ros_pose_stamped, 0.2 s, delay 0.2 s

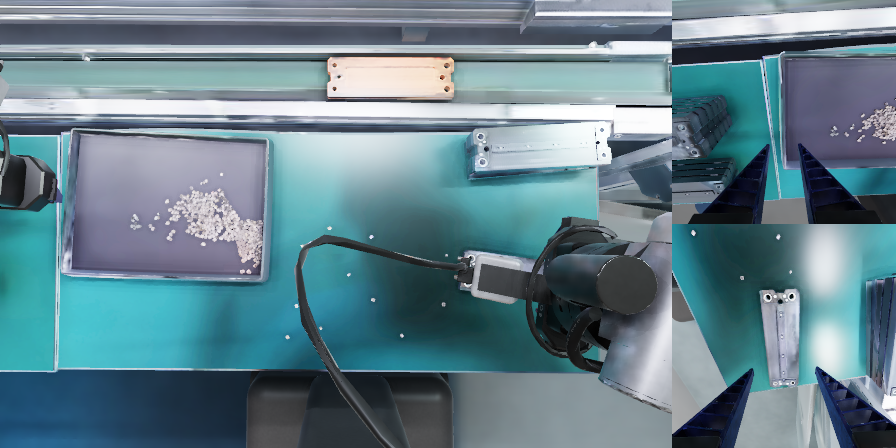R 264 -237 79, 0 0 -100, 99 -15 0, 72. L 361 356 81, 1 0 -100, -4 -100 0, 34. Camera 302 -1 704, 4 1 -100, 0 -100 -1
right_pose: {position: {x: 0.2636, y: -0.2372, z: 0.0793}, orientation: {x: -0.759, y: -0.651, z: -0.002, w: 0.000}}
right_gripper: {position: 0.0717}
left_pose: {position: {x: 0.3611, y: 0.3562, z: 0.0814}, orientation: {x: 1.000, y: -0.019, z: 0.004, w: 0.000}}
left_gripper: {position: 0.0342}

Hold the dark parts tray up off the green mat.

right_pose: {position: {x: 0.2605, y: -0.2377, z: 0.0776}, orientation: {x: -0.754, y: -0.657, z: -0.003, w: 0.000}}
right_gripper: {position: 0.0709}
left_pose: {position: {x: 0.3608, y: 0.3569, z: 0.0798}, orientation: {x: 1.000, y: -0.018, z: 0.004, w: 0.000}}
left_gripper: {position: 0.0336}
